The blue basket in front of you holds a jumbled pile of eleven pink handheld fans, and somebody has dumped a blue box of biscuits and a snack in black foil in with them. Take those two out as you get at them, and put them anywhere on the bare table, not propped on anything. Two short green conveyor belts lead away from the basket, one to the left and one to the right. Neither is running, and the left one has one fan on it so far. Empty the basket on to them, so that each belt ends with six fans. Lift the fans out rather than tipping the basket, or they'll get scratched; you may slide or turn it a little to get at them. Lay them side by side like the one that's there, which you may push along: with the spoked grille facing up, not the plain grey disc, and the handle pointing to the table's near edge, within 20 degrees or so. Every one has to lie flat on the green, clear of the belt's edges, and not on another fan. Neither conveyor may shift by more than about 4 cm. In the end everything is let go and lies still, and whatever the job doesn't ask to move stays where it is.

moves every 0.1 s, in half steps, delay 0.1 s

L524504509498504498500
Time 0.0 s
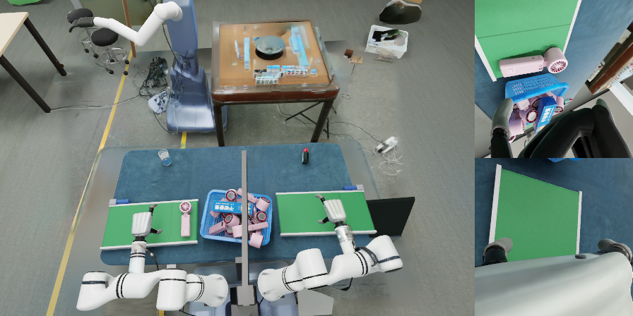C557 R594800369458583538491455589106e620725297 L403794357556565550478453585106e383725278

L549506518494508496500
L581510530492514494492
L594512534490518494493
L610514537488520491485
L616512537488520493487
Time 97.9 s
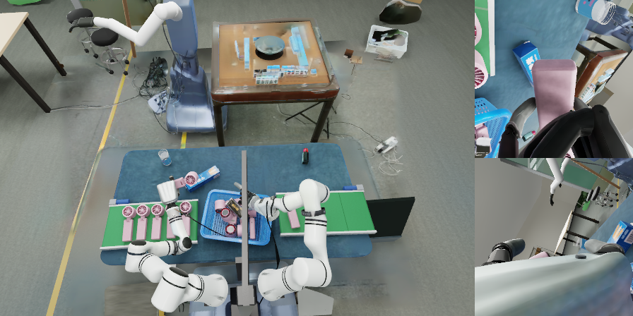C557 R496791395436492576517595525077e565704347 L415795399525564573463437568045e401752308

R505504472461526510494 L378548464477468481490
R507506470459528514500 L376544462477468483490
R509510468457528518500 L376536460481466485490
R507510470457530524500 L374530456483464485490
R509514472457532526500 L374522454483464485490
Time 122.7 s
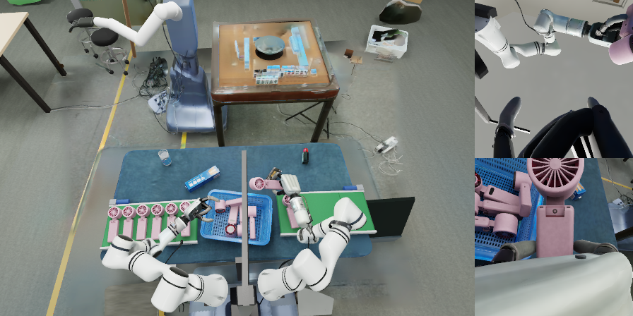C557 R543790397435570530506465594044e600725333 L471780360587452485524513596087e393735308

R574526501471548511490
R574524495473548511490
R574526491473550511490
R573528485474550509490
R567528481476550509490
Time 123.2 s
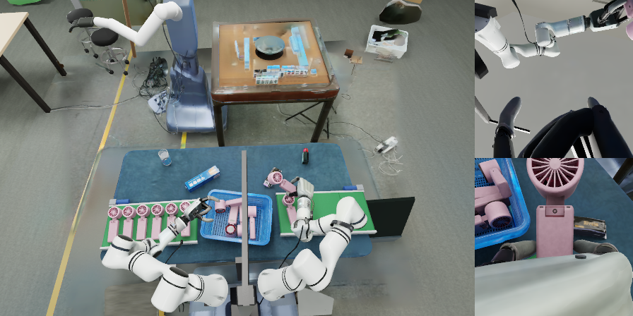C557 R564798395445574538550493586044e600724333 L471780360587452485524513596087e393735308

R561532473476550509490
R560536469476550509490
R552542460476550509490
R546544456476552509490
R532548451476550509490
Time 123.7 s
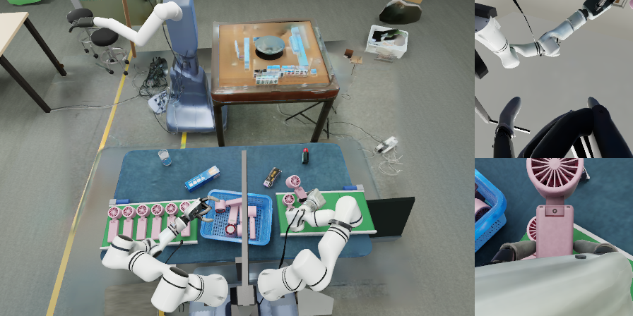C557 R580808386458580543583515554044e598726335 L471780360587452485524513596088e393735308

R526546451478550507490
R516544453480546507490
R512540455482542505490
R506534464488534503490
R503526474490526502490
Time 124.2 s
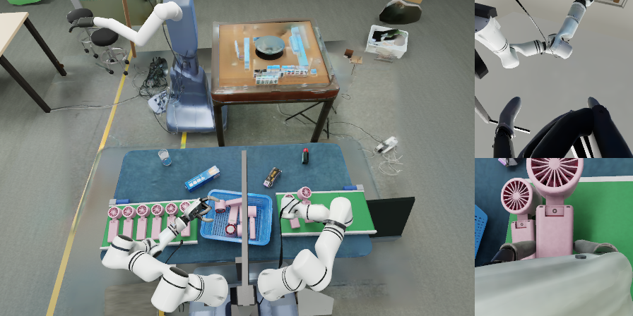C557 R586819373471586541596526512044e594733337 L471780360587452485524513596088e393735308

R501514488496514502490
hold
hold
hold
hold
R500500502500498504490 L522508509503502514500
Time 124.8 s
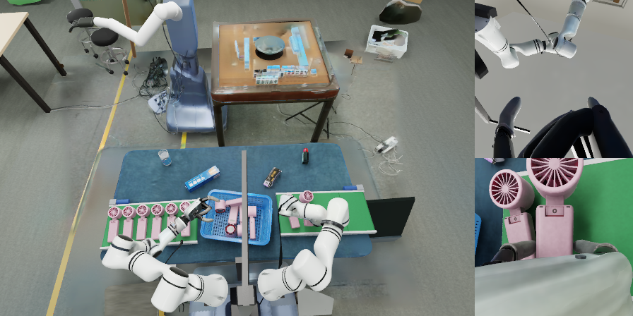C557 R586821370474587541596527503044e592736337 L471780360587452485524513596088e393734309

R498500500500496508490 L543516518507504526500
R498510500500496510490 L563520529512508537500
R496520500500496508490 L573528533518510543500
R496530500 L577530530522514545491
R498538498 L575534526522514547491
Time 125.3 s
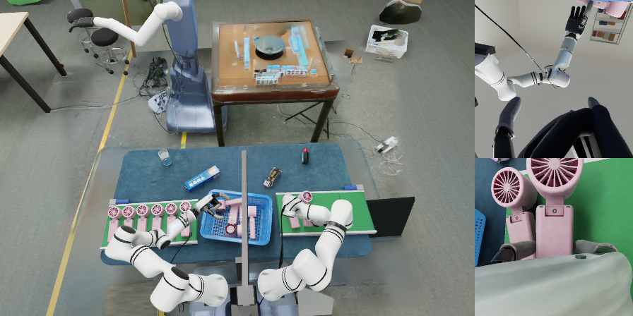C557 R585825371468586541594533505044e595736335 L487787366596488473528507596088e398728317

R500534496 L567536519526516545488
R500524498 L563538513528520541491
R502512500498500500531 L556540507530522537489
R500504500498500502531 L552540502530524535492
R500500498500500502526 L542542502532528534488
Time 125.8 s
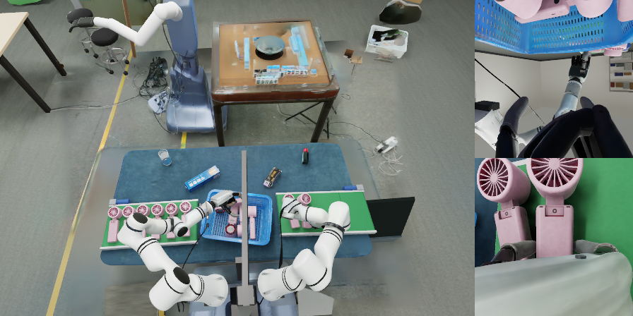C557 R585830370468586540594533505053e594740335 L501797369587531461543496590067e407726326

R498502498500498502507 L538542498535530532492
R504488498 L532544496537534532490
R510472500 L530540493533536530494
R516460501 L524538497535540530500
R516456501 L522538495533542528500
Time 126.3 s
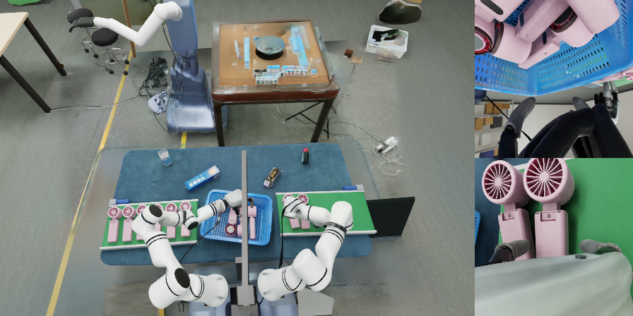C557 R586826370467586540594534506064e596737334 L509808369560566455569486571049e419726334

R514458501 L518536495531544529500
R512462501 L514532495529544531500
R508480498 L512526499529544531500
R504494498 L512526499526544533500
L510522498524542535500
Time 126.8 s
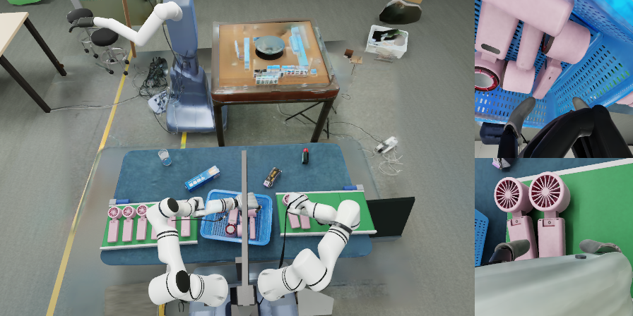C557 R589818371467586540594533506064e599731333 L513816369522589459593494537049e434721339

L510518496524540535500
L508514498522536533500
L506512498519532531500
L504510500517526525500
L504508500513520521500
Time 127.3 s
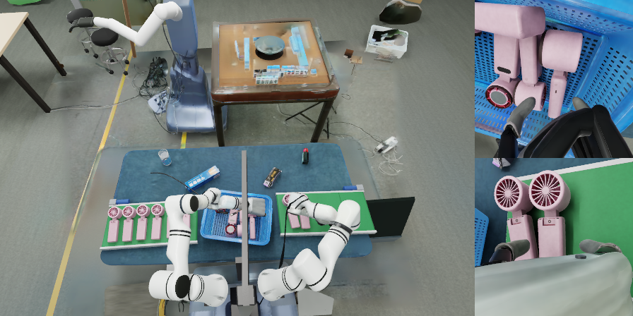C557 R589818371467586540594534506064e599731333 L515820369485596475598518508049e452713340

L500506500506510510500
L500500500504504504500
hold
hold
hold
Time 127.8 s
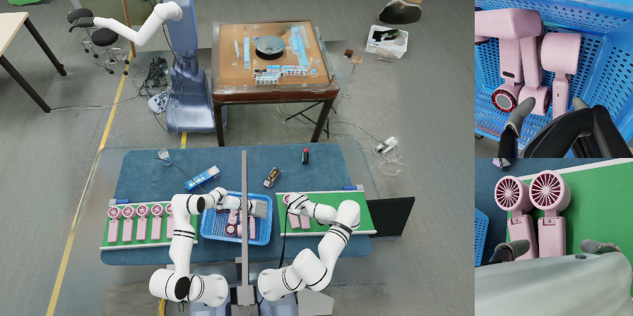C557 R589818371467586540594534506064e599731333 L515822368476595481597525503049e456711339

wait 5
L478494505498496494500
L453486510497490488500
L421482518497480482500
L409478520497474478500
L391478521497466478500
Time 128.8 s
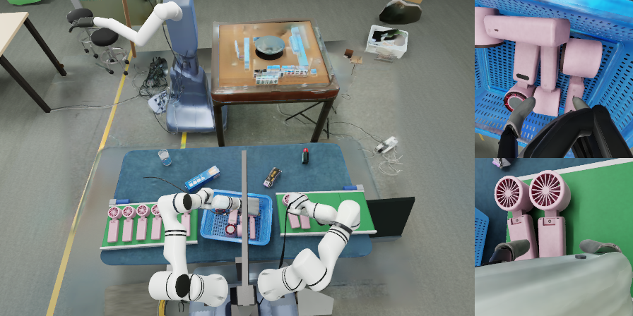C557 R589818371467586540594534506064e599731333 L504818371487597479598515510049e443711339

L387478519499462476500
L383482517501456480500
L383484517505454484500
L387482515505454488500
L389482513504454492500
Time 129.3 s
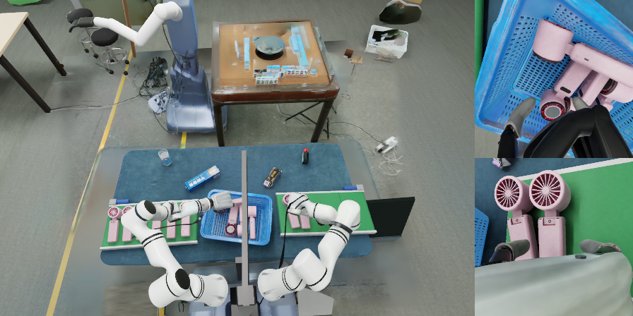C557 R589818371467586540594534506064e599731333 L475813376510598482590499543049e414711330

L407484510506460494500e433502445
L424490508504466496500e450504454
L460496504500482498500
L488498501498494498500
hold
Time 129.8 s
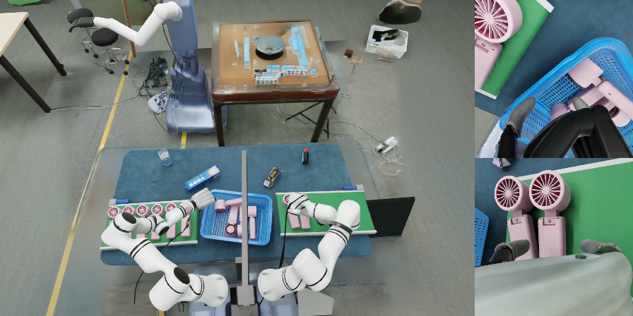C557 R589818371467586540594534506064e599731333 L457811378517598489576494565049e401711320

hold
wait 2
L526506499502512502500
L554512499502524502500
L591522490498538504500
L605530487498546508500
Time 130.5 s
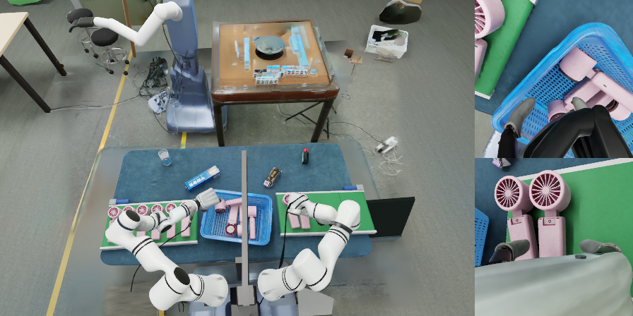C557 R589818371467586540594534506064e599731333 L465812378516598487582494557049e406712324

L621532484497550512500
L623534480495552514500
L625526478493548518500
L619520476495544524500
L609514475497534524500
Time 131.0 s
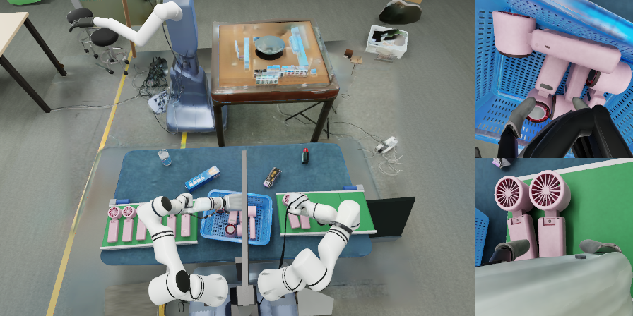C557 R589818371467586540594534506064e599731333 L495819374498598478598507520049e430714337

L597514475499526524500
L573512479501518520500
L557510483503514516500
L524508491502506510500
L508504496
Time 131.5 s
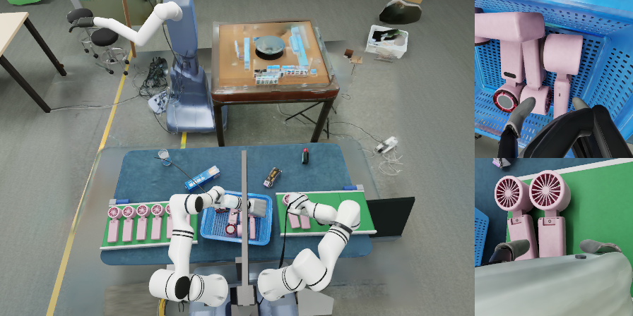C557 R589818371467586540594534506065e599731333 L515821369478595479597523502049e456711339

L496504502
hold
L500504496
L500502496
hold
hold
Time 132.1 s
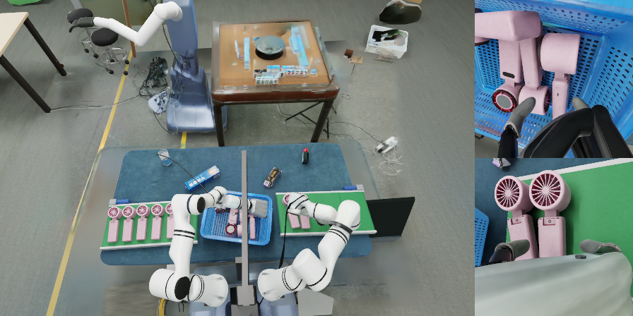C557 R589818371467586540594534506065e599731333 L515821369477595480597524502049e457712339

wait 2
L500522498
L500546496
L498552492
L500542494
L502534496
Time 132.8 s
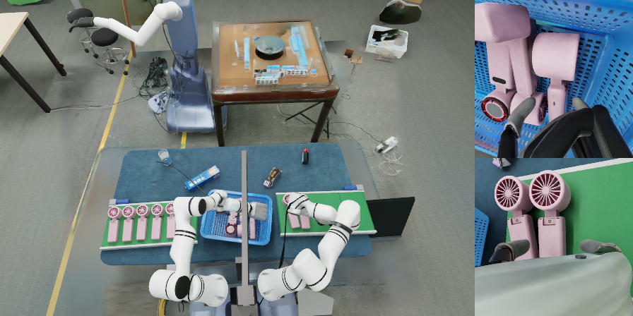C557 R589818371467586540594534506065e599731333 L515829368477595480597524501049e458718340

L500532496
L500528496
L500524498
L500514498500498500460
L500506496500500500460
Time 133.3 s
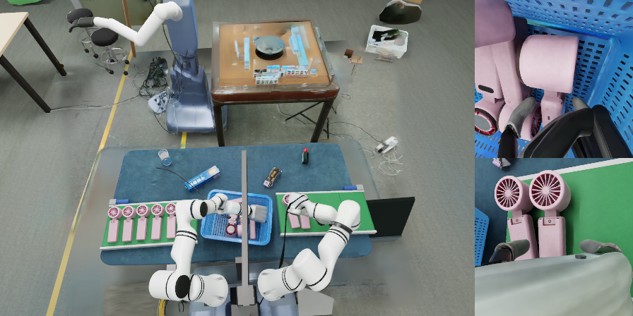C557 R589818371467586540594534506065e599731333 L515836367477595480597524502028e458724340

L500500500498500500477
L500500500498500500477
L498502498500500500477
L500484498
L500466498
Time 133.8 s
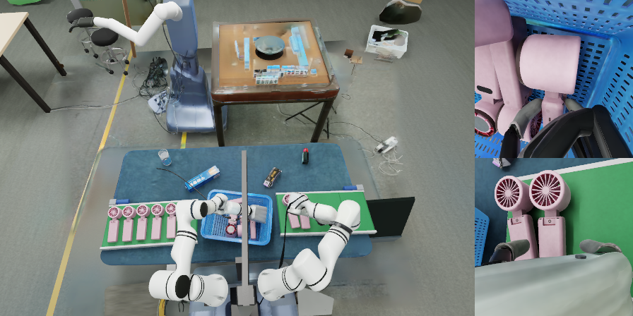C557 R589818371467586540594534506065e599731333 L515836367477595480597524502029e458724340

L504442506
L502432508
L502428506
L502428506
L504438506
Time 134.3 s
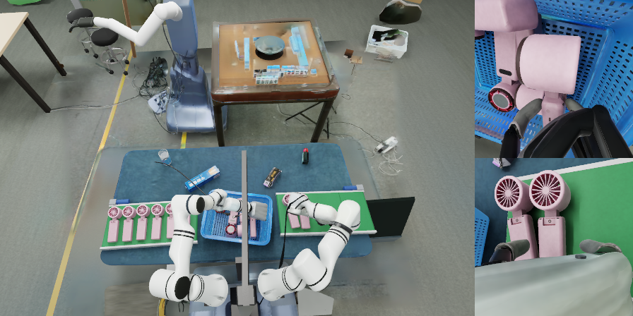C557 R589818371467586540594534506065e599731333 L515822366477595479597524502029e457712339

L502448506
L502472502
L502490504
hold
hold
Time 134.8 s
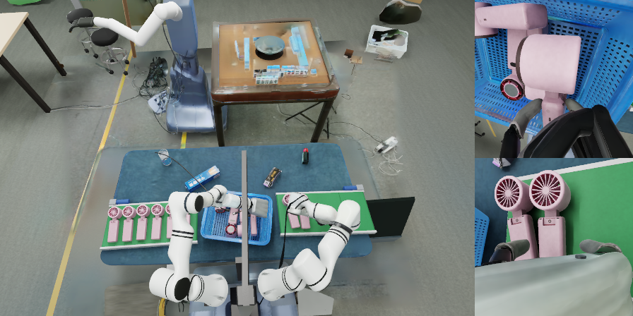C557 R589818371467586540594534506065e600729332 L515814367477595479597524502029e455705338

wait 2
R492486500496492506505 L508490502494498490490
R484472497491484514505 L516482503489494479490
R468448499487478521500 L520474505484488467490
R452434496483474525500 L524470503478484461490
R434416495483480525500 L524466507474480455490
R423408486481486523500 L524464509474480453490
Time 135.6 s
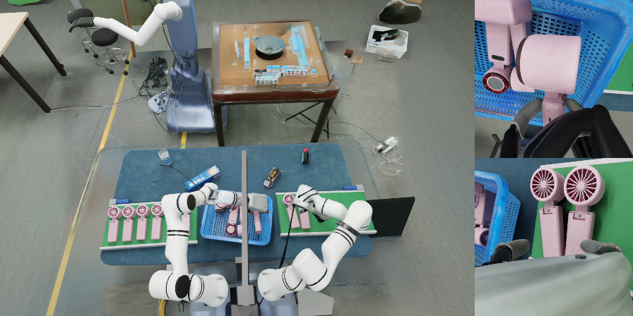C557 R581808368448583520585549517066e603720330 L520808368503594466600501510029e448711340

R413406486481492519500 L520462509474480451490
R411410484481496515500 L520460509476480451490
R404420488483498511500 L518462507476480453490
R402430491486502509500 L518460507476482453490
R404448498488502507500 L514464505480484457490
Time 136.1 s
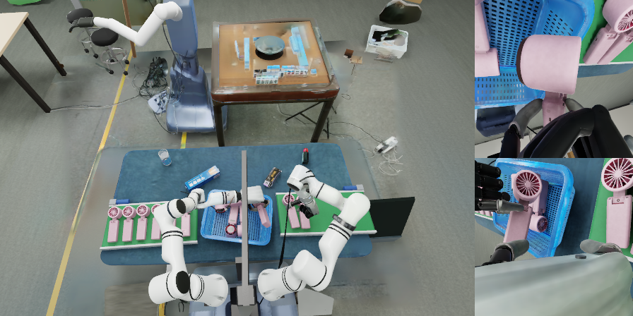C557 R558786364436576504576564511066e595709336 L525799370546574451589465530029e437727339

R408460504490502504500e420472536 L512466505482484461490
R424474504492502502500e429470527 L510472504485488469490
R442484505 L506478506489490475490
R472496505 L504486502495494486490
R490500500 L502494500498498496490
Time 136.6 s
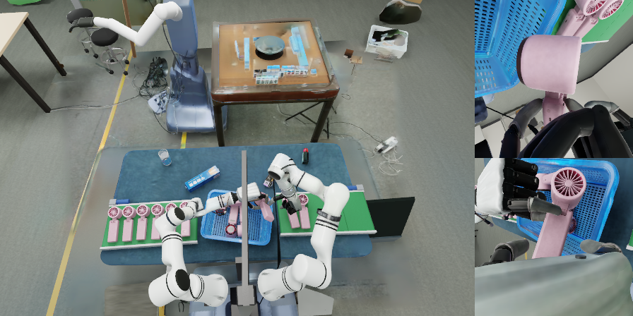C557 R539778365433574500574567506066e579704343 L527793371569552449572447545029e435740336

L500496502
L500496502
hold
hold
hold
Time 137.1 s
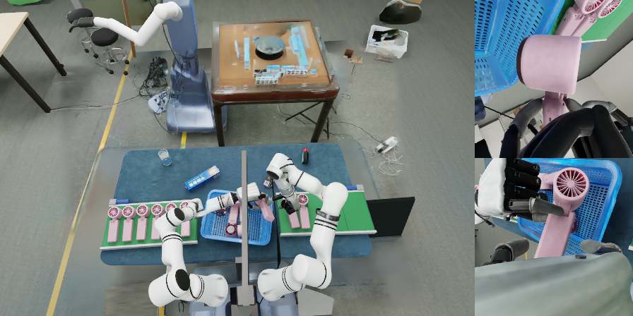C557 R539778365433575500574567506066e578704344 L527793371569552449572447545029e434740336

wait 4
R490514498
R480526495
R476530493
R480526495
R482520495e488494503
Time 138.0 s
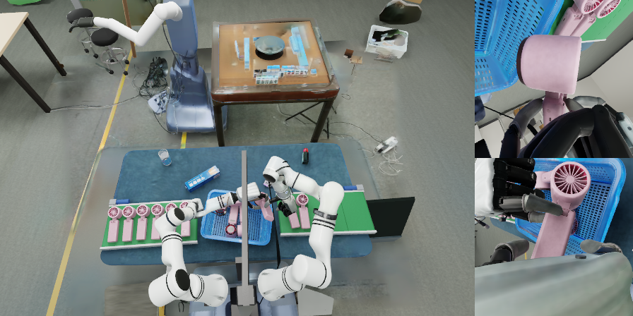C557 R535783364434575500575566505066e576706345 L527792371569552449572447545029e434740336

R486516495e488490501
R492510500
R492508500
R490510500
R488512499
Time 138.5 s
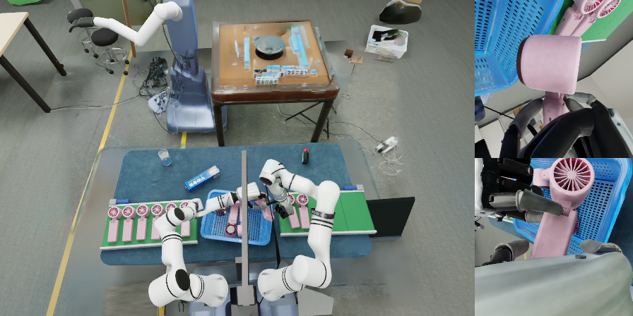C557 R533786363434575499575566505066e574706346 L527792371569552449572447545029e434740336

R490512500
R492508500
R496502500500500500460
R498500502500500500460e498490498
R500500502500500500460
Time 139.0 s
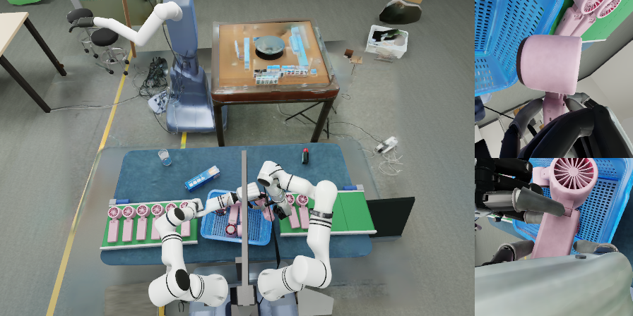C557 R531788362434575499575566505048e572707346 L527792371569552449572447545029e434740336

R502500502500500500460
R502500500500500500460
R502500502500500500460
hold
hold
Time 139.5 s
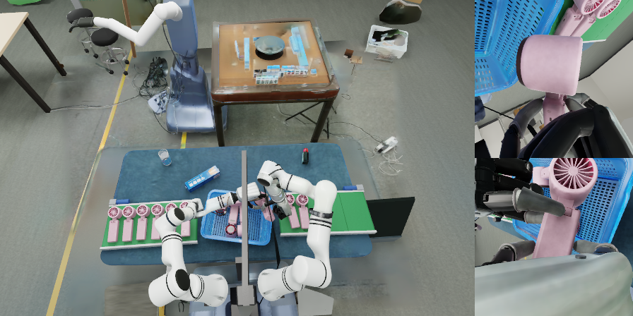C557 R531788363434575499575566505047e572706346 L527792371569552450572447545029e434740336

hold
hold
L500500500500500498530
L500500500500500498530
L500500498500500500522
R496498498 L498508500498500504507
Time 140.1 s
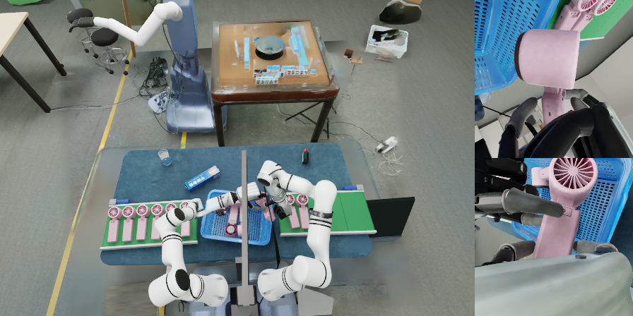C557 R531788363434575499575566505047e572706346 L527791371570551449571446545045e434741336

R496498498 L498506502
L500504502
hold
L485496513
L471488527
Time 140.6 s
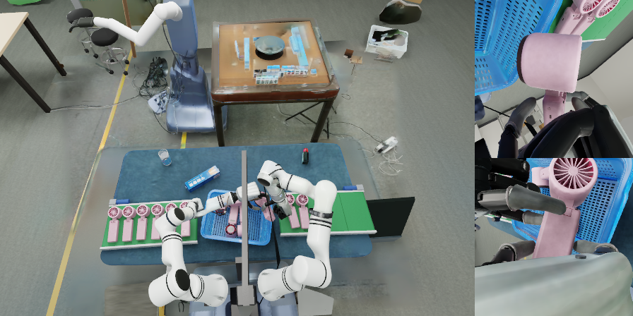C557 R531788363434575499575566505047e572706346 L526792372569551449572447545047e434740336

L458472542502498500500
L448462548
R526510499506502496490 L444450539502496500500
R552518500512504491490 L447446524
R584534502519502481490 L456446506
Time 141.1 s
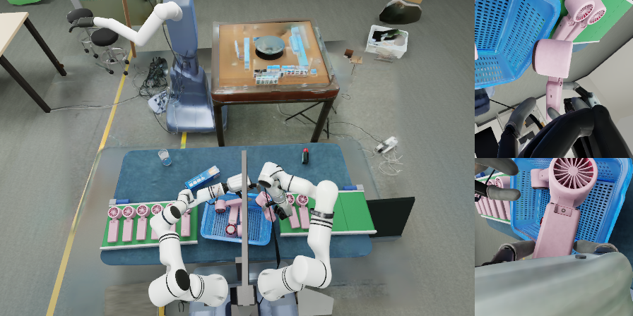C557 R534789363435576502576565506047e574706345 L515783381570551450571447546047e431735337

R600544505523502475490 L464452496502502500500
R612550511527502471490 L480474493
R615552517531500469490 L492492498
R619546524533502472490
R619540524531504475490
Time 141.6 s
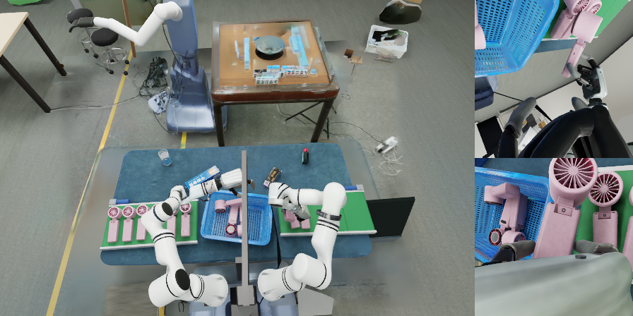C557 R560799367454585526589543517047e583708343 L510775381570551450571447546047e426728336

R621534524529506477490
R623532520527508479490
R618538510525506477490
R610548501523502473490
R585562488515496471490
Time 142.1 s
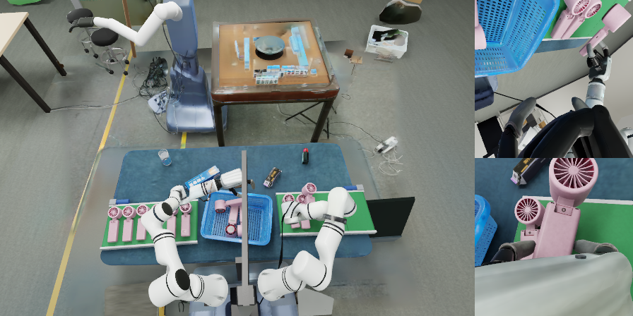C557 R589808374473581552596519520047e590717340 L509776381570551450571447545047e426728336

R567568483511492471490
R541564482509490474490e488596493
R527554479505490478490e484584489
R513530487503494488490
R506510494
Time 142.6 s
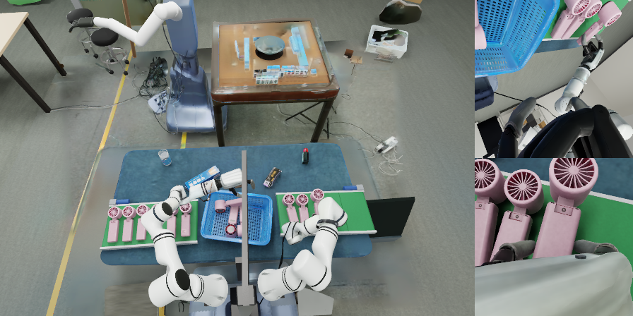C557 R601822371486580559596497527047e589737339 L509776381570551450571447545047e425728336

R504498500
R504500500
hold
hold
hold
hold
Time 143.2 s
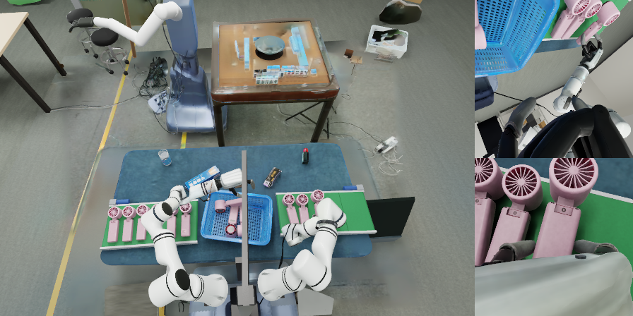C557 R602822370486579559596496528047e588739339 L509776381570551450571447545048e425728336

hold
R502502498 L504512500510498506500
R504504498500502502490 L508526500521498513500
R502518498 L512540501533496520500
R498528500502502502490 L514546501541494526500
R494538500 L514550499539494528500
R496540500 L514550503541494530500
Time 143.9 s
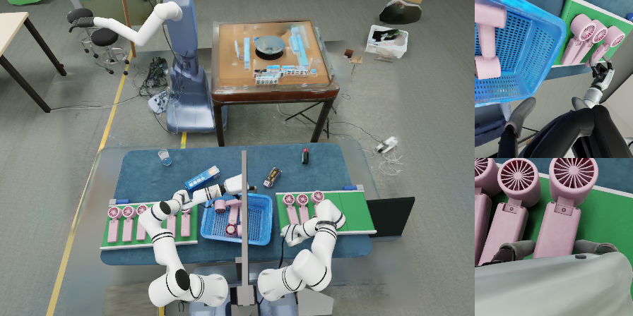C557 R602827370486579560596496527047e588742338 L512786380558577473581450531048e424725336

R498532500 L512550501541496532500
R498524498 L510546498537496530500
R500512500500500502514 L506546498537496532505
R500504500500500502514 L504548496535498532505
R502498500500500500511 L500546496535500532505
